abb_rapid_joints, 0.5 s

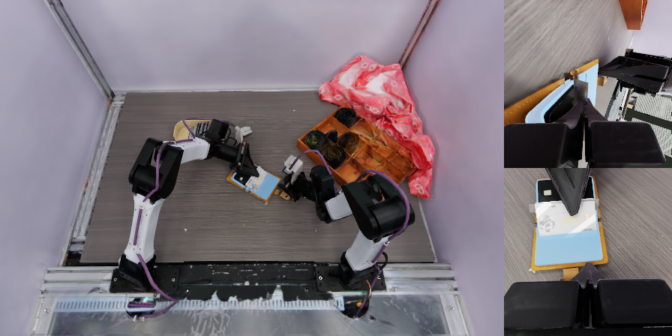R joints 19 98 21 51 -31 -15, 308 -115 18, 56 74 -39, 80 -60 1, 0. L joints -25 134 86 -10 60 -25, 351 -30 26, -13 -90 -43, -24 -39 89, 0. Camera -158 -29 966, 49 1 -87, -1 -100 -2
T_ROB_R: MoveAbsJ [19.0,98.2,20.6,51.0,-30.9,-15.1], vmax, fine, tool0;
T_ROB_R: g_MoveTo 0.0;
T_ROB_L: MoveAbsJ [-25.3,133.6,85.5,-10.2,59.5,-25.3], vmax, fine, tool0;
T_ROB_L: g_MoveTo 0.3;

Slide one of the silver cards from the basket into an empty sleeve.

T_ROB_R: MoveAbsJ [18.9,98.0,20.8,49.5,-31.0,-15.1], vmax, fine, tool0;
T_ROB_L: MoveAbsJ [-25.5,131.7,86.3,-13.2,58.2,-24.1], vmax, fine, tool0;
T_ROB_L: g_MoveTo 0.0;
